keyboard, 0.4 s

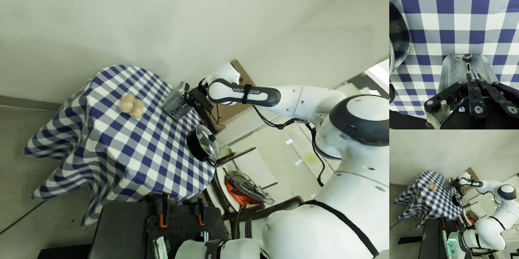R 244 316 675, 1 98 20, -100 0 6, 0. Camera 461, 48 45 76, 68 -73 0

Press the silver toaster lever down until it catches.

> f26 w2
